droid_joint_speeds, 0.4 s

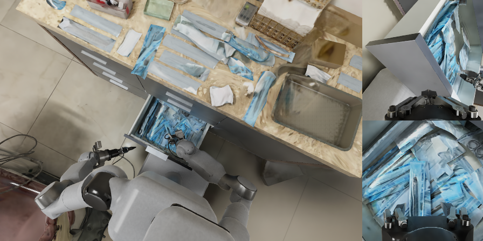R joints -34 76 -61 75 65 -34 27, 273 124 255, 17 34 -93, 73 -67 -11, 68. L joints 105 -56 -27 -64 -75 23 46, 91 314 280, 57 -56 -60, 41 -44 80, 0. Camera 202 57 1676, 13 5 -99, 45 -89 1

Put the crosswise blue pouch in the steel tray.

[0.12, 0.08, -0.25, -0.16, 0.19, 0.20, -0.01, 0.24, -0.07, -0.04, 0.05, 0.07, 0.03, -0.02, 0.00, 1.00]
